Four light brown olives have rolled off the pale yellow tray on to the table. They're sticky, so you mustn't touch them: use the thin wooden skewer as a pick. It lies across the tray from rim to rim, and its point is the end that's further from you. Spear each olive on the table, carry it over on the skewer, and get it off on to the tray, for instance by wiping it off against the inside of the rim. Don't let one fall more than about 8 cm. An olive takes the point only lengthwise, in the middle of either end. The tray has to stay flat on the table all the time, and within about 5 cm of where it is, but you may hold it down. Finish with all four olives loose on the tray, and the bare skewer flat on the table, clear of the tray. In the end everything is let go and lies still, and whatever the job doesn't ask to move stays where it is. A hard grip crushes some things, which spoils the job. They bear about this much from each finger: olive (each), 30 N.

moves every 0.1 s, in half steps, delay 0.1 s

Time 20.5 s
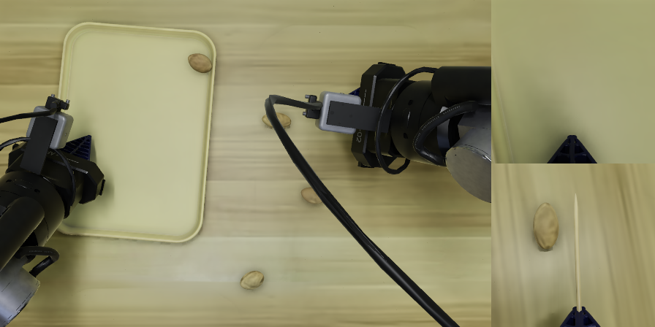C586 R527693281449583521510481598001e598605218 L442708274522577560594500466000e392628183

R513500490503496498499 L495516484
R514500492503496498499 L495516484
R514498492503496498499 L495516484
R511498491503496498499 L495516484
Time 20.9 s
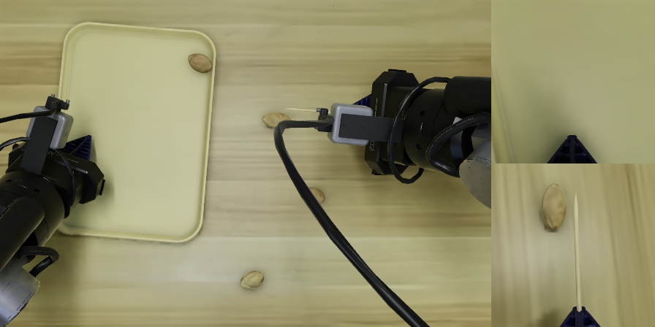C586 R530692279450584522507479598001e600604216 L442708274522577560594500466000e392628183

R511498491503496498499 L495516484
R512500493503496498499 L495516484
R512500493502496496499 L495516484
R504500495 L495516484
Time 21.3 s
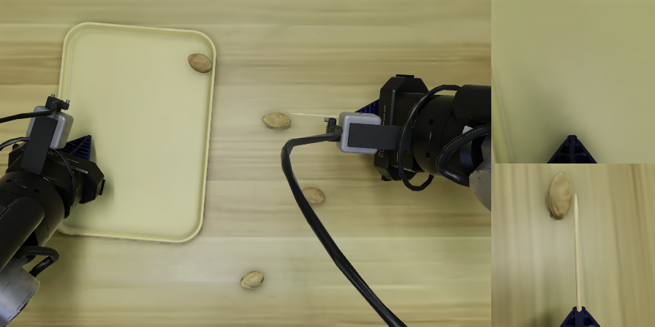C586 R532692278451584522504477597001e602603215 L442708274522577560594500466000e392628183

L495516484
L495516484
L495516484
L495516484
L495516484
L495516484
L495516484
R511520498505498501499 L495516484
R520538495512498500499 L495516484
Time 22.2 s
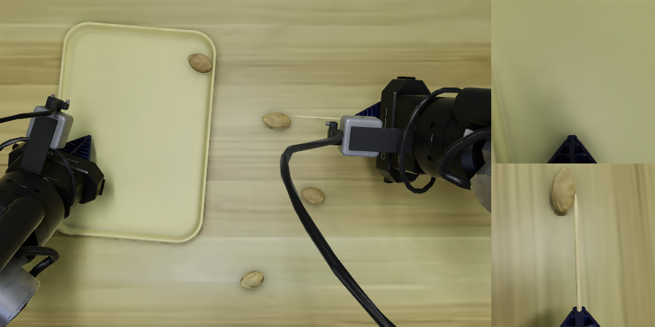C586 R532692278450584523502474597001e603603214 L442708274522577560594500466000e392628183

R523548491509500499499 L495516484
R514542492 L495516484
R502532499 L495516484
R493526500 L495516484
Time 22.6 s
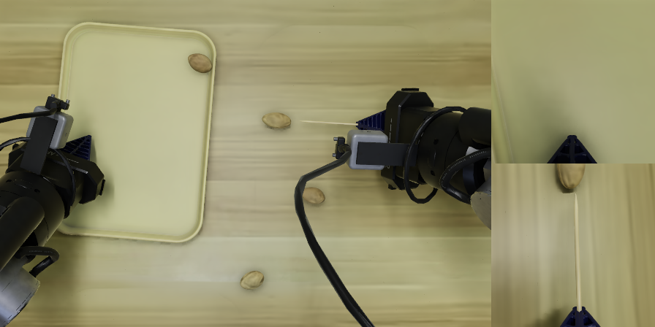C586 R535700276451583527502471596001e603606212 L442708274522577560594500466000e392628183

R485514502 L495516484
R480506502e490498515 L495516484
R478502502e490494518 L495516484
R476498507 L495516484
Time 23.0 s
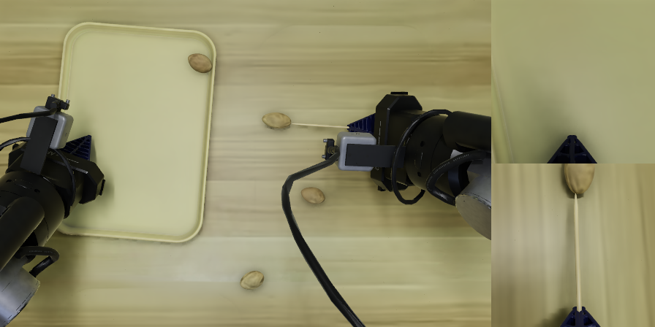C586 R532703276451583527502471596001e601608213 L442708274522577560594500466000e392628183

R477498504 L495516484
R477498504 L495516484
R480500502 L495516484
R479502503 L495516484
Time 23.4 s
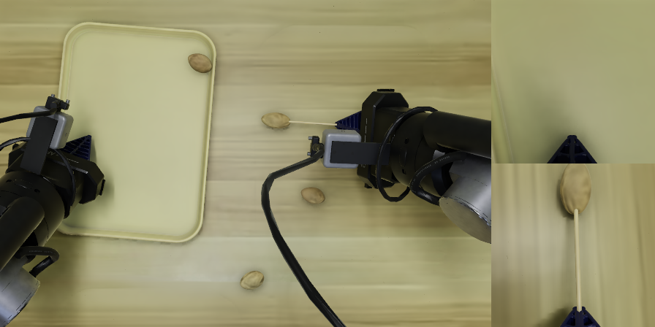C586 R528703277451583527502471596001e598608215 L442708274522577560594500466000e392628183

R483504503 L495516484
R483504503 L495516484
R486506504 L495516484
R485506502 L495516484
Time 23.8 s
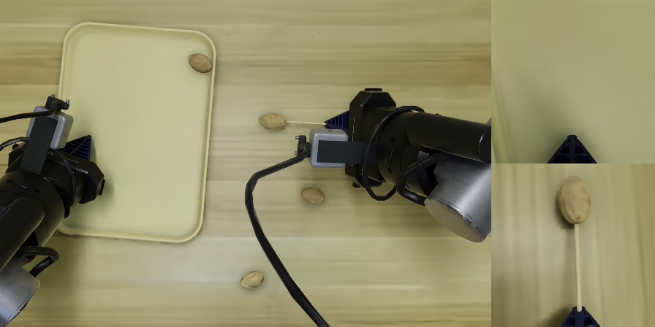C586 R524704278451583527502471596001e597610217 L442708274522577560594500466000e392628183

R492496502 L495516484
R496486500 L495516484
R497474499502500503499 L495516484
R501466502502502508499 L495516484
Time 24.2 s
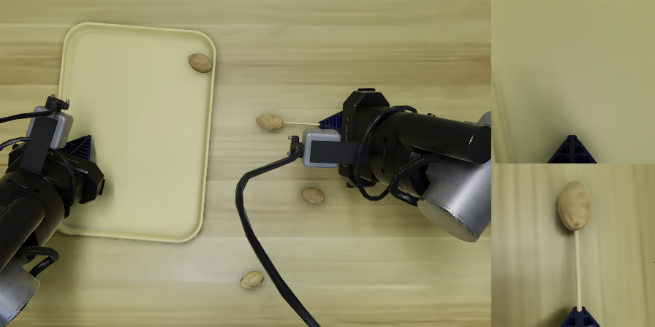C586 R523703277451583526502471596001e596610217 L442708274522577560594500466000e392628183

R500462504502500511499 L495516484
R501462502502500511499 L495516484
R502476503501502506499 L495516484
R498492501 L495516484
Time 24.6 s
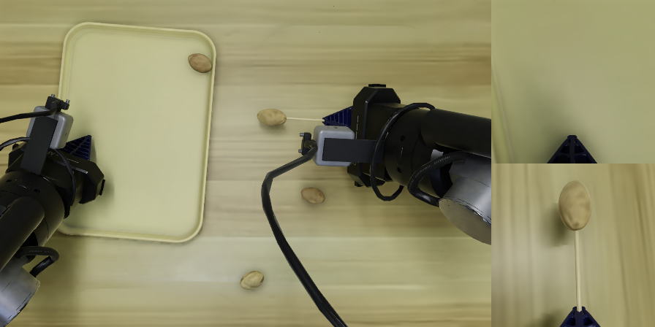C586 R524695278446579528504470595001e600606215 L442708274522577560594500466000e392628183

L495516484
L495516484
L495516484
L495516484
L495516484
L495516484
R471500490499498503499 L495516484
R442502481498498504499 L495516484
R444502480 L495516484
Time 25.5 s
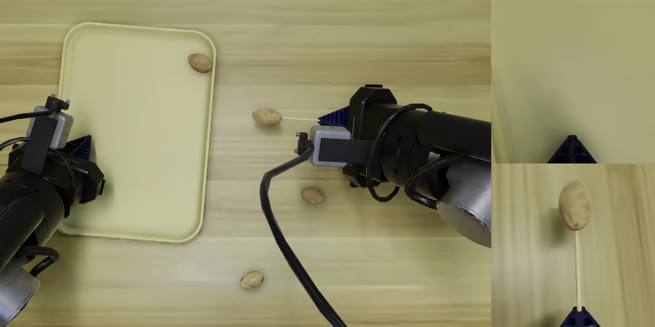C586 R518695276444578527505471595001e599608216 L442708274522577560594500466000e392628183

R447502481498498504499 L495516484
R441502479496498505499 L495516484
R431502474496498505499 L495516484
R457502486 L495516484
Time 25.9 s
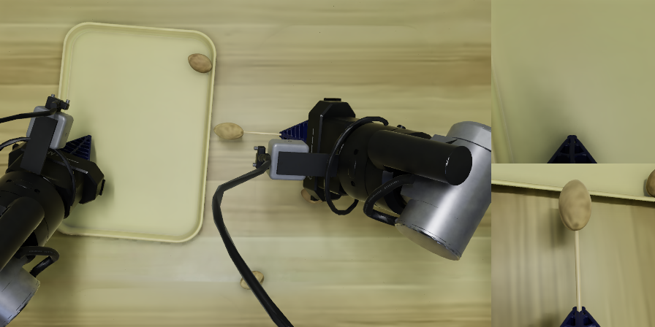C586 R505696272442577525505473596001e593612218 L442708274522577560594500466000e392628183

R456506484498498501499 L495516484
R448514482497498502499 L495516484
R441512479496498505499 L495516484
R472530489 L495516484
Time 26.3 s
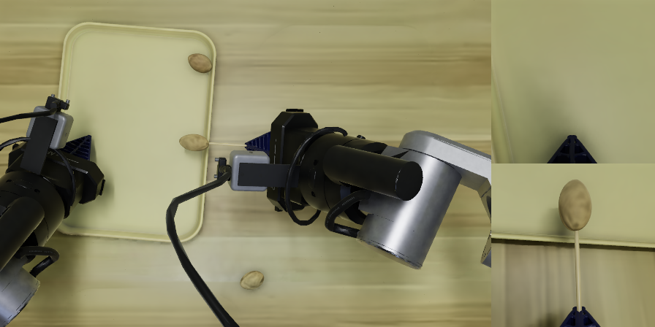C586 R494697268439576522505475597001e588617219 L442708274522577560594500466000e392628183

R490544494 L495516484
R505544497 L495516484
R513534499 L495516484
R525520499 L495516484
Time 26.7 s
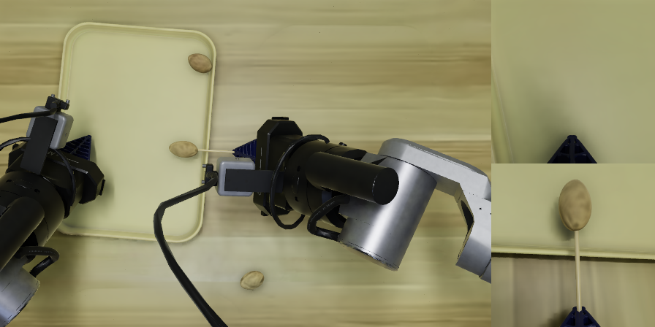C586 R494704268439576523505475597001e586620218 L442708274522577560594500466000e392628183

R531508498 L495516484
R537500499 L495516484
R536500497e523496484 L495516484
R535500496e522496482 L495516484
